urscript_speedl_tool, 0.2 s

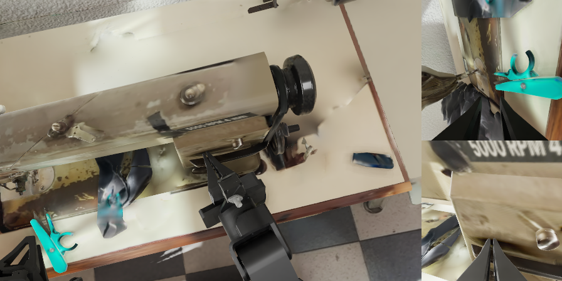R -3 566 117, -44 23 87, 89 0 45, 3. L -296 620 -19, -11 59 80, 4 81 -59, 23. Camera 677, 0 97 25, 100 0 0

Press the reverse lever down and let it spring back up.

speedl(in_tool([-0.049, -0.002, 0.014, 0.01, 0.02, -0.01]), a=5) # right
rq_move(245) # right
speedl(in_tool([0.000, 0.000, 0.000, 0.00, 0.00, 0.00]), a=5) # left
rq_move(195) # left
